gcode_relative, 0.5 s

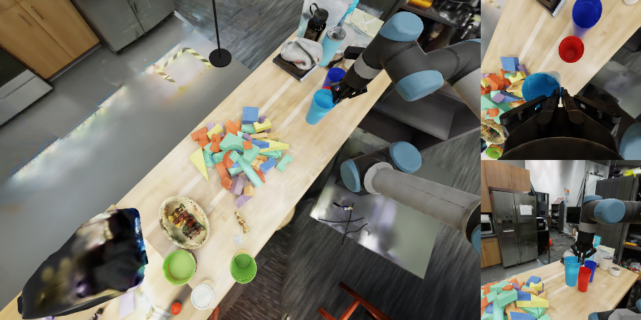R 300 -72 271, 7 3 -100, -90 -42 -8, 3. Camera 407 477 917, 14 -26 -95, -88 -47 0

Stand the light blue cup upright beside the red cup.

G91 G1 X-1.7 Y-1.0 Z-1.8 A0.0 B0.0 C-0.6 S0.0
